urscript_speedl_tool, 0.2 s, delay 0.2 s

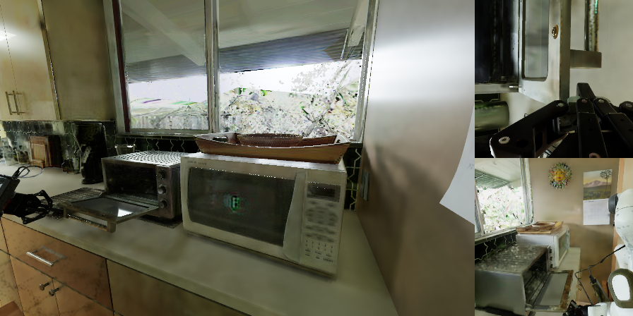R -710 344 709, 62 50 60, -21 85 -48, 0. Camera 422, 0 18 98, 100 0 0

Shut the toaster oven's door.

speedl(in_tool([-0.014, -0.210, 0.037, -0.02, -0.02, 0.00]), a=5)
rq_move(255)
